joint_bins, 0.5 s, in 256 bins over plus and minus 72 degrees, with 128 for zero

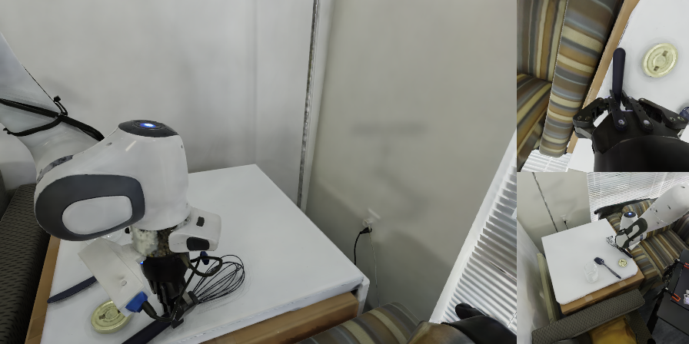R joints 15 45 -18 -115 32 156 -16, 572 -54 19, 0 -1 -100, 21 98 -1, 22. Camera 334 -360 492, 76 47 -45, 54 -84 4

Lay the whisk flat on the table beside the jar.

128 128 127 128 129 128 128 138
